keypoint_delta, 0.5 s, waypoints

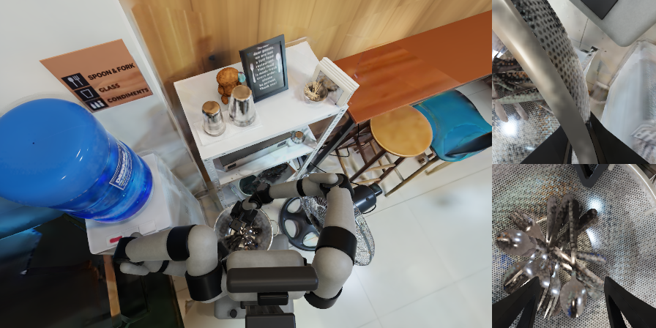R -15 1149 164, -24 88 -42, -88 0 48, 55. L -101 1225 57, 20 91 36, -74 38 -55, 11. Camera 680, 1 93 36, 100 -1 0

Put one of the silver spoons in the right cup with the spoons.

R498569496465493506529494472 L500500500509496506492504494
